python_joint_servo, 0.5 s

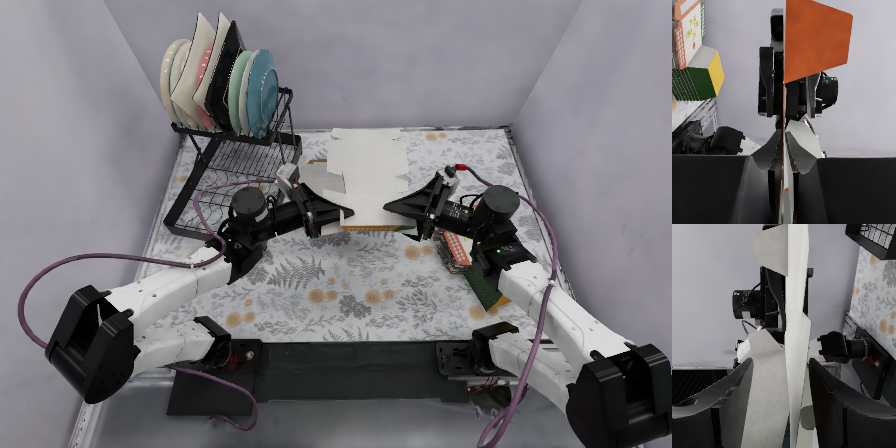R joints 16 57 31 25 -50 90, 223 -79 294, 40 92 -2, -1 -2 -100, 43. L joints -35 67 34 31 31 -91, 229 5 286, 42 -91 -2, 2 -1 100, 2. Camera -140 6 849, 52 3 -86, 2 -100 -2
right.servo_j([0.283, 0.991, 0.536, 0.437, -0.875, 1.573])
right.gripper.move(0.043)
left.servo_j([-0.610, 1.172, 0.598, 0.549, 0.540, -1.584])
left.gripper.move(0.002)

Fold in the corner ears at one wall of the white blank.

right.servo_j([0.111, 0.885, 0.423, 0.449, -1.035, 1.585])
right.gripper.move(0.044)
left.servo_j([-0.546, 1.169, 0.594, 0.573, 0.608, -1.594])
left.gripper.move(0.000)
